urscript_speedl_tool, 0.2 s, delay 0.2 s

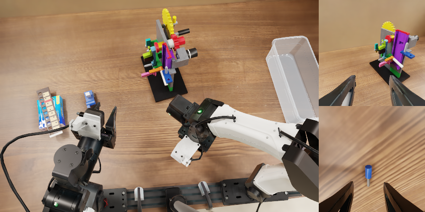R 107 834 211, -1 100 0, -81 -1 59, 40. L -144 645 248, 26 14 96, 97 0 -26, 44. Camera 891, -1 93 37, 100 1 0

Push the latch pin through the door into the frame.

speedl(in_tool([0.001, 0.000, 0.031, 0.00, 0.09, -0.01]), a=5) # right
rq_move(151) # right
speedl(in_tool([0.000, 0.000, 0.000, 0.00, 0.00, 0.00]), a=5) # left
rq_move(136) # left
